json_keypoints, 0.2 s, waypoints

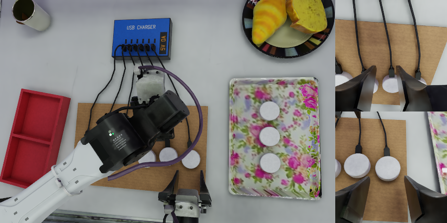R 211 -137 53, 95 2 -31, 3 -100 2, 58. L 338 -63 74, 38 4 -93, 6 -100 -2, 32. Camera 300 -206 705, 11 19 -98, 2 -98 -19
{"right": {"points": [97.4, -140.0, 90.5, 210.1, -98.2, 52.1, 212.5, -176.4, 53.7]}, "left": {"points": [292.5, -68.2, 185.4, 339.3, -88.9, 73.9, 336.1, -37.4, 75.0]}}

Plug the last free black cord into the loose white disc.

{"right": {"points": [80.6, -140.3, 107.5, 195.1, -104.5, 68.6, 194.4, -182.0, 72.8]}, "left": {"points": [316.9, 13.5, 221.0, 359.6, -11.5, 108.6, 359.2, 40.9, 109.0]}}
